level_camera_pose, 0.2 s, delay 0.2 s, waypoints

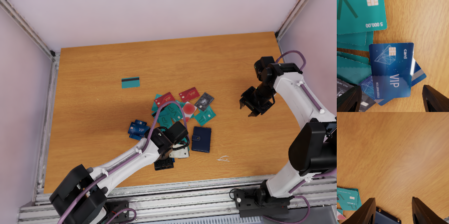R 300 771 288, -13 98 -12, 65 -1 -76, 37. L -33 817 115, 2 100 -1, 15 -2 -99, 67. Camera 864, -2 94 34, 100 2 0
R575693322487598488565499424037 L492704279502600499515498401067

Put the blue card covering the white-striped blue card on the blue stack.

L491705279500600500516500401067
